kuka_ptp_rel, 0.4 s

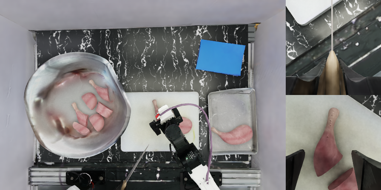R joints 33 90 52 -7 0 1, 338 -87 75, 59 38 -72, 54 -84 0, 83. L joints -112 65 42 -56 -49 -72, 25 92 104, 65 -41 -64, -54 -84 -2, 20. Camera 455 0 852, -2 1 -100, 0 -100 -1

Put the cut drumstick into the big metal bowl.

R: PTP_REL {A1 0.60, A2 3.73, A3 -1.27, A4 5.01, A5 0.46, A6 0.39}
R: GRIP(84.4)
L: PTP_REL {A1 0.00, A2 0.00, A3 0.00, A4 0.17, A5 0.00, A6 0.00}
L: GRIP(0.0)
